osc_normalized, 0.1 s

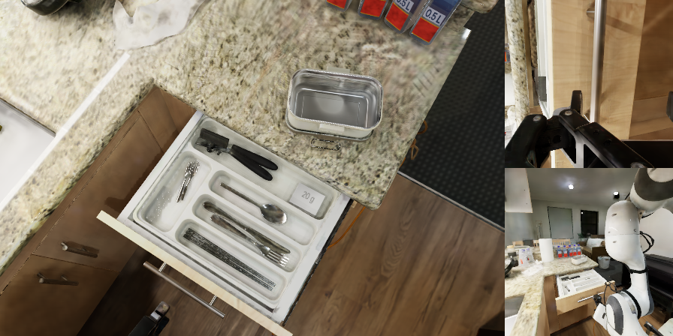R 400 206 -84, 92 -6 -37, -38 -1 -93, 72. Camera 507 61 794, 27 16 -95, 50 -87 0

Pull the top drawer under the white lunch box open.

[0.003, 0.001, 0.002, 0.000, 0.000, 0.000, -0.99]
